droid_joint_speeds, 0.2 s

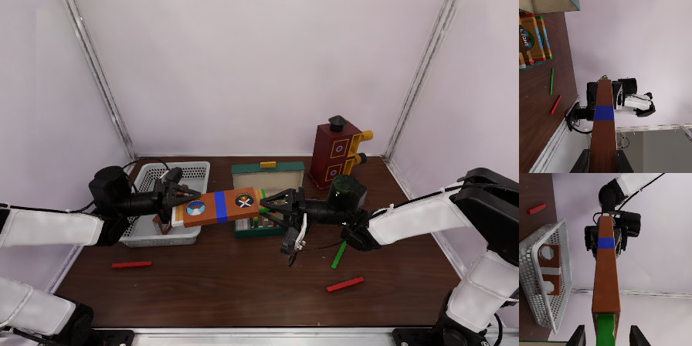R joints 47 97 41 58 -38 -94, 228 -5 219, 10 100 2, -9 -1 100, 32. L joints -16 79 27 52 66 -84, 256 166 223, 14 -99 0, -9 -2 100, 21. Camera -176 10 659, 77 0 -63, 0 -100 0

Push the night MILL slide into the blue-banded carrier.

[-0.03, -0.04, -0.04, 0.00, -0.05, 0.01, 0.66, 0.01, 0.00, 0.00, 0.00, 0.02, 0.00, 1.00]
